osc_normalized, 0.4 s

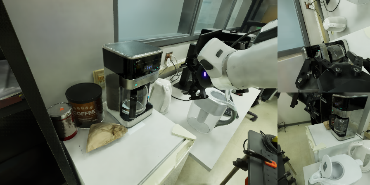R 553 56 424, 68 -49 -55, -44 34 -83, 88. Camera 436 523 645, 46 -70 -55, -81 -59 8

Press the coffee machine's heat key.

[0.001, 0.003, -0.001, 0.000, 0.000, 0.000, -0.99]
